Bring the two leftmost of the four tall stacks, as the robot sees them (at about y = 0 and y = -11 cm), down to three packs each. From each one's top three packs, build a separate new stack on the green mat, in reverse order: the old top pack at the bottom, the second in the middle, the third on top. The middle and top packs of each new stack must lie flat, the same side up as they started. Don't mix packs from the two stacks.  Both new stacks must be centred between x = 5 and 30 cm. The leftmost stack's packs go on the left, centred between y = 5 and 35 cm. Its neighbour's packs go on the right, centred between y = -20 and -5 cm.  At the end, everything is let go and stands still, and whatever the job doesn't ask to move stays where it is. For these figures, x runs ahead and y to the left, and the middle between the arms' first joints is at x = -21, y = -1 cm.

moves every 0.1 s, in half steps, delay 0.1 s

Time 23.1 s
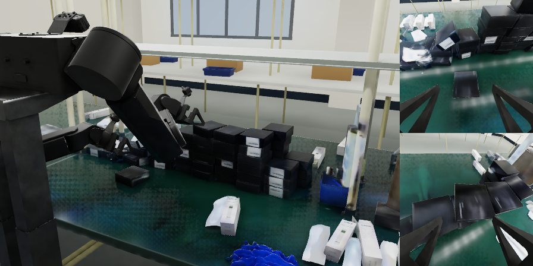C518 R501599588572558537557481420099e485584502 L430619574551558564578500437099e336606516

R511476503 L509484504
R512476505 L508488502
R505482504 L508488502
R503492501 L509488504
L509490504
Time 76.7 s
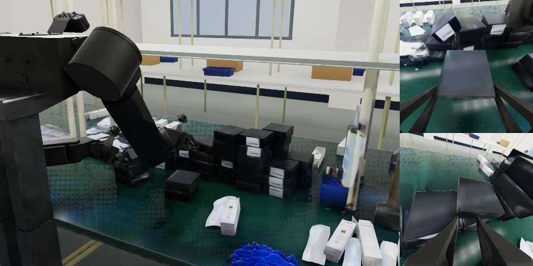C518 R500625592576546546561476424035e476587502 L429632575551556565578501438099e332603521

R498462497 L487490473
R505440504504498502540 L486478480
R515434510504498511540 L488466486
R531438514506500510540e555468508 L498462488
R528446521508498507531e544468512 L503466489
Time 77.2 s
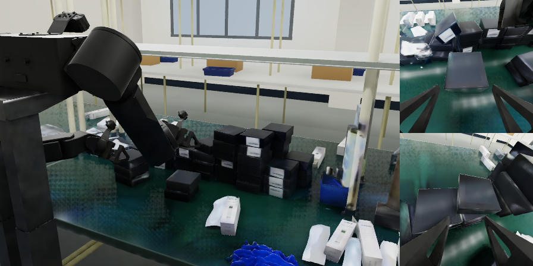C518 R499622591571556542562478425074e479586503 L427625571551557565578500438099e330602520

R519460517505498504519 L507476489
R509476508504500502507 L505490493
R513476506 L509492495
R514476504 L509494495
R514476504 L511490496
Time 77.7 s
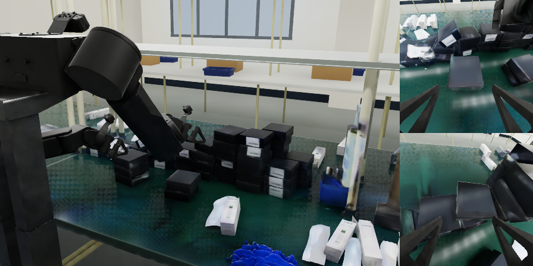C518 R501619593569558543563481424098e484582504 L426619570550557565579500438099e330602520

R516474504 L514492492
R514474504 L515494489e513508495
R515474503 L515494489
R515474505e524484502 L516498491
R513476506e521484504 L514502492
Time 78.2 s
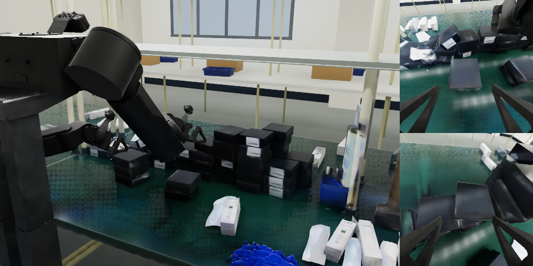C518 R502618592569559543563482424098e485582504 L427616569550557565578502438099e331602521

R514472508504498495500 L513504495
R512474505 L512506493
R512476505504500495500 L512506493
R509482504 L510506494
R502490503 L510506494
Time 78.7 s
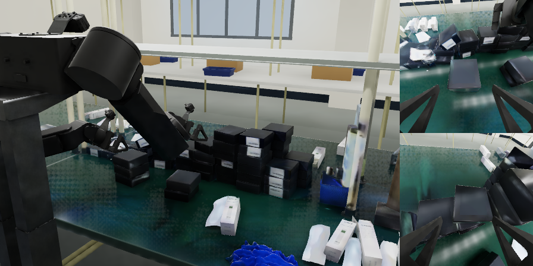C518 R503616593569558544563482424098e487581504 L427616569550557565578501438099e331602521

L508506498
L504506500
L500508500
L500506500
L500506500
L500506500
L500504500
L500504500
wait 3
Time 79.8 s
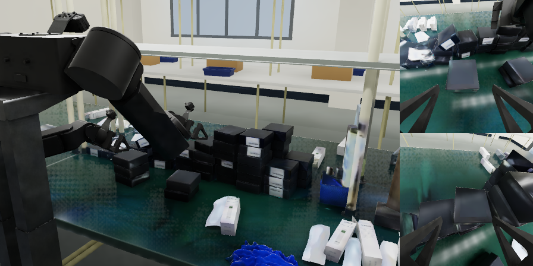C518 R503615593570557544563482424098e487580504 L428616569551557565578501438099e332603521

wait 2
R505510501500496500500
R509520504
R512534500498496504500
R510542497496496505500
R512542489496498505500
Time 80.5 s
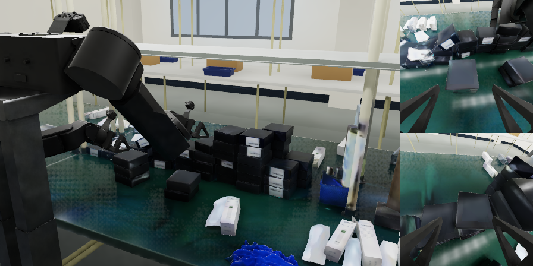C518 R504614596568554549566483427098e488580504 L428616569551557565578501438099e332603521

R516546479493502504500
R517542474493502504500
R512534477493502504500
R508530477494502506500
R505526481496502505500
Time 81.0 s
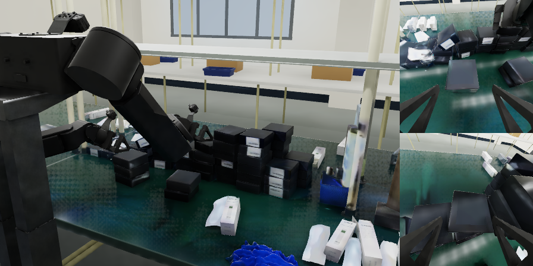C518 R508617594569554548566482427098e490582502 L428616569551557565578501438099e332603521

R501522481
R501522481e514504488
R501522481e514504488
R504516486499498503500
R503514489504498507500
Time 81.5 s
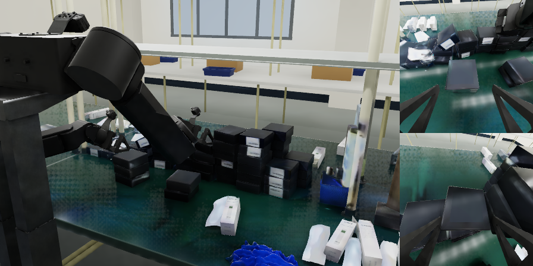C518 R510619591568556548566483427099e492582500 L428616569551557565578501438099e332603521

R504520486506500510500
R503530485506500515500
R503530485506500515500
R501528486507500512500
R500528488507500512500
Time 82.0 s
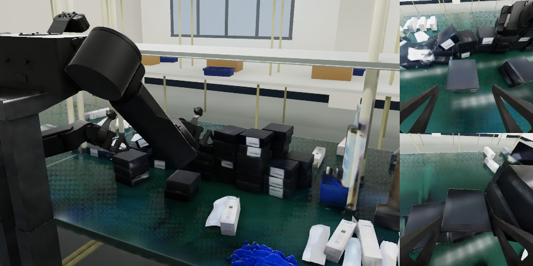C518 R510619591564555554568493427099e494585496 L428616569551557565578501438099e332603521

R493528495502502512500
R487526501502502511500
R487524501500502507500
R482524501497502506500
R479528503497502506500
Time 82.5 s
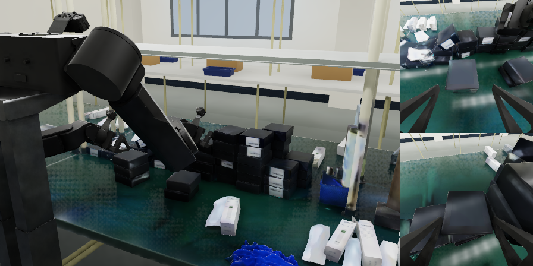C518 R511619592562555557568499427099e493587495 L428616569551557565578501438099e332603521

R481532504497506506500
R482536501495508507500
R481536499494506506500
R486534496496504505500
R493534495497506506500e492496509
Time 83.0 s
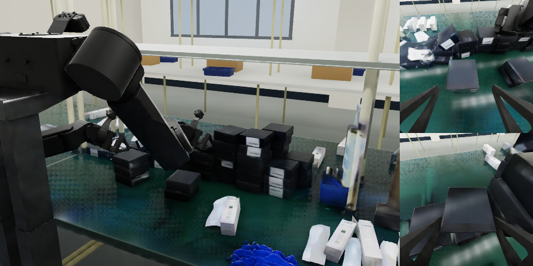C518 R509622593564555554565499424099e489587497 L428616569551557565578501438099e332603521

R493532495495504507500e495496507
R496518498
R496508500
R496508500
R494508501
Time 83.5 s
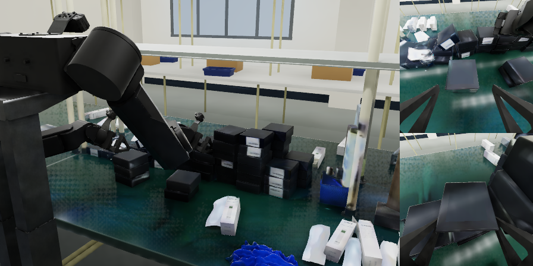C518 R509625592563557552563501423099e489586497 L428616569551557564578501438099e332603521

R494508501
R494508501
R496506500
R496504500
hold
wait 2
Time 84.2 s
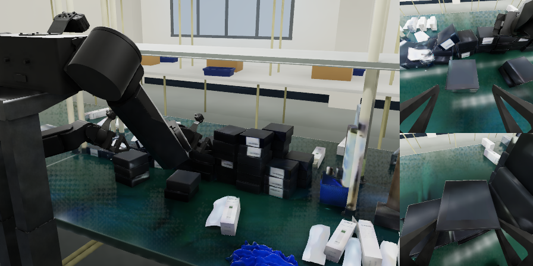C518 R509626592563558552563500423099e488586498 L428616569551557564578501438099e332603521

hold
hold
R500500500500500500481
R499498498500500500481
R490480503500494500485
R480462509500488500485
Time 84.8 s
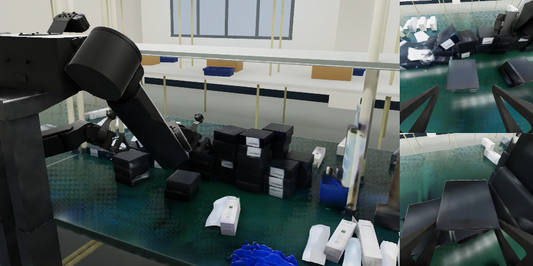C518 R509626592563558551563499423096e489586497 L428616569551557564578501438099e332603521

R464446502502480499485
R460426495507474496490
R467436471511476496490
R471462445510480497490
R468488428504482500490
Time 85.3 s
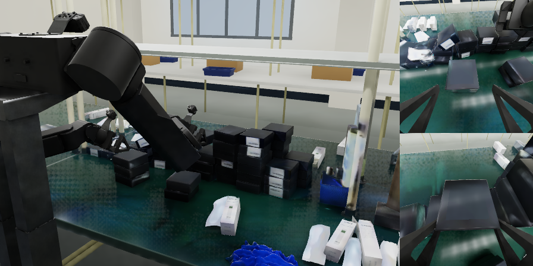C518 R501617589554559560575499434096e496586493 L428616569551557564578501438099e332603521

R475498452503488501490
R476484458507488500490
R475478448507486500490
R467480431507482500490
R483496445503488501490
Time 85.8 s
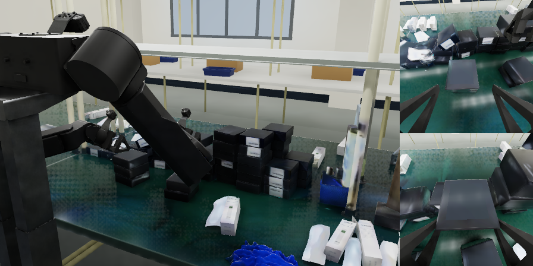C518 R495617576547559566582499443096e503589481 L428616569551557564578501438099e332603521

R480492449503488501490
R473484444504486500490
R463482431507482500490
R479496447503490501490
R484500447503490501490
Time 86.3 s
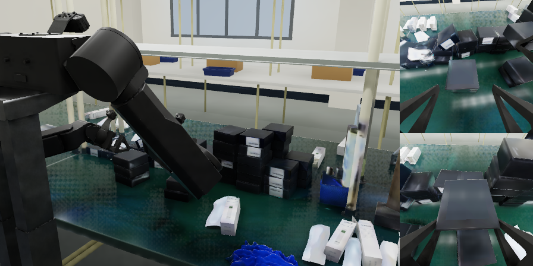C518 R490619562540559570587499451096e508592469 L428616569551557564578501438099e332603521

R481494446505488501490
R477494439505488501490
R484504444503490501490
R484502461503492501490
R488500470
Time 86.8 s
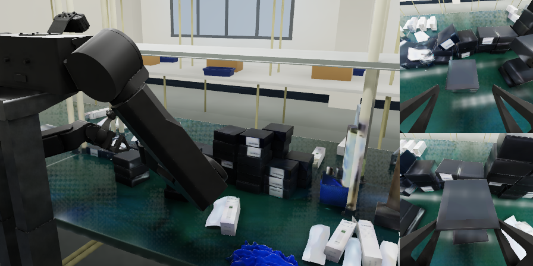C518 R486622550535559573591499458096e511594458 L428616569551557564578501438099e332603521

R492500474
R493500476
R495498480
R496494481
R496494481
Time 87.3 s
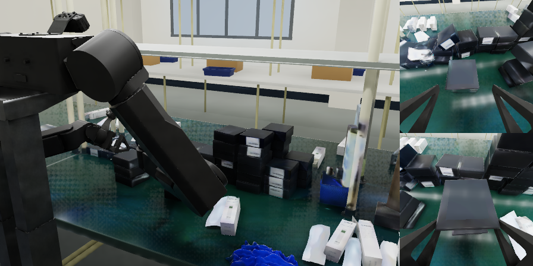C518 R485625546534559573591499458096e510595454 L428616569551557564578501438099e332603521

R496496481
R497496483
R498492488
R498488492
R497486495
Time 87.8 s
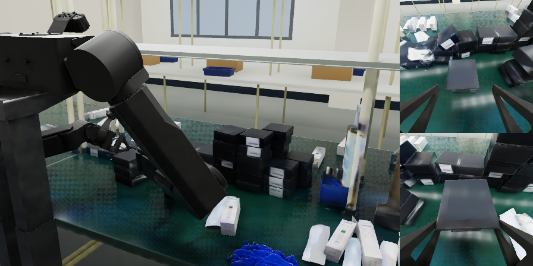C518 R485626544534559573591499459096e510595451 L428616569551557564578501438099e332603521

R498486497
R498486497
R500490496
R501496497
hold
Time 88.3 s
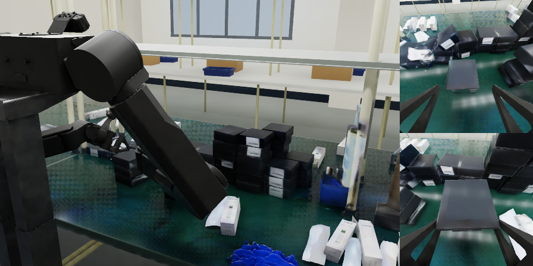C518 R484624543533558574591500459096e510595451 L428616569551557564578501438099e332603521

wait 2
R500518500
R501536502
R501556497
R511556498496504500490
R506544503
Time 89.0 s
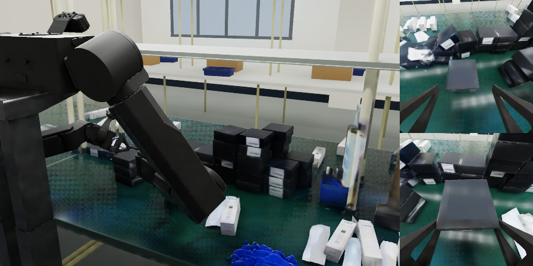C518 R484629542533556576592500460096e509597448 L428616569551557564578501438099e332603521

R501534506
R499524505
R500520504
R500516504498502501514
R499514505498502501505
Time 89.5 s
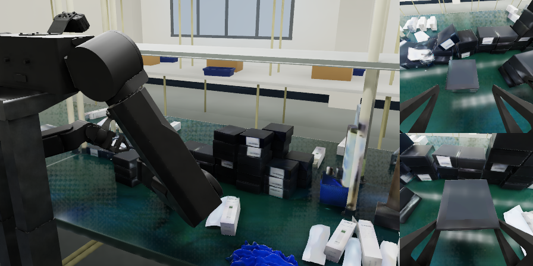C518 R484634542534557575591499460096e507598447 L428616569551557564578501438099e332603521

R499510503
R499510498
R498504492
R497500486
R494492478
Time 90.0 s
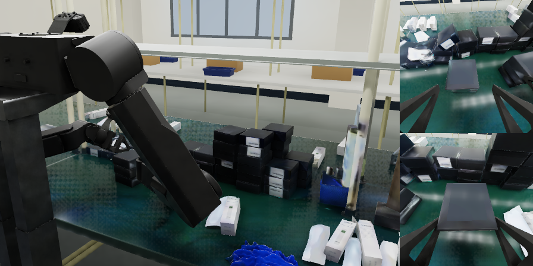C518 R484633543534556575591500459099e507598447 L428616569551557564578501438099e332603521

R491486473
R493478476
R493468483
R492456493
R491448501
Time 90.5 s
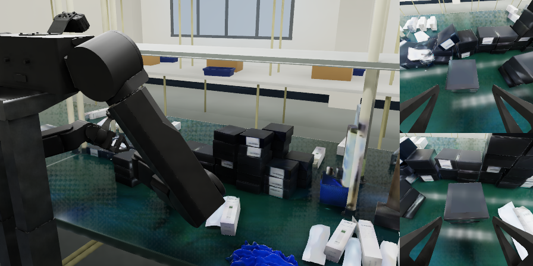C518 R483627537534558574591500458099e509597446 L428616569551557564578501438099e332603521

R488446507
R483450507
R489472509
R492490509
R498504504
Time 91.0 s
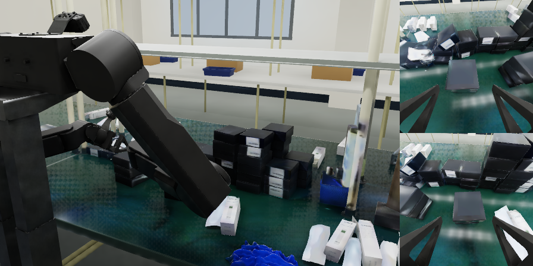C518 R481616537534557575591499459099e512594451 L428616569551557564578501438099e332603521

R498506504
R499506503
R499506503
R501504502
R502504503
R502502503
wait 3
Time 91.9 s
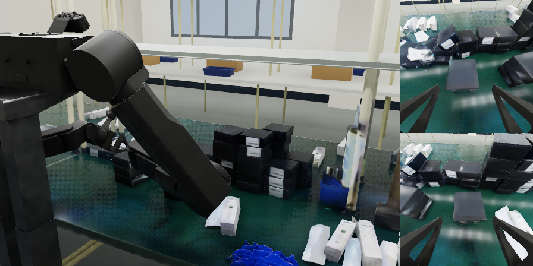C518 R480616538534557575591499459099e512594452 L428616569551557564578501438099e332603521

hold
hold
hold
hold
hold
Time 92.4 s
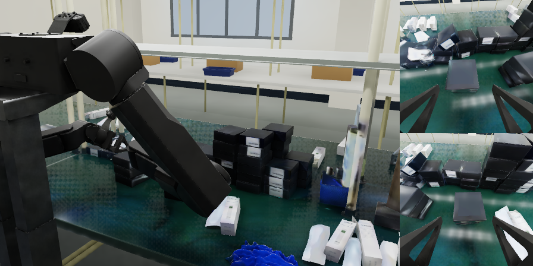C518 R480616538534557575591500459099e512594452 L428616569551557564578501438099e332603521

hold
hold
hold
hold
hold
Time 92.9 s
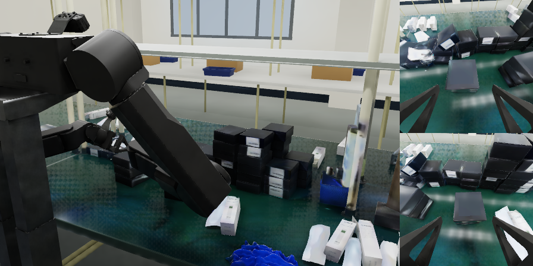C518 R480616538534557575591500459099e512594452 L428616569551557564578501438099e332603521

done
